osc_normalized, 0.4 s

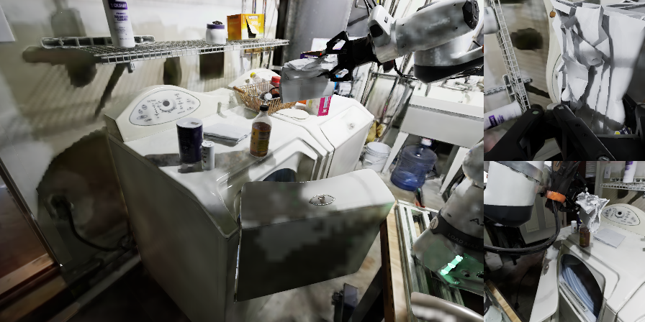R 461 -169 314, 85 -30 -44, -36 29 -89, 45. Camera 349 637 435, 34 -78 -53, -90 -43 5

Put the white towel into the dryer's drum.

[-0.178, 0.076, -0.158, -0.072, 0.106, 0.061, 0.82]
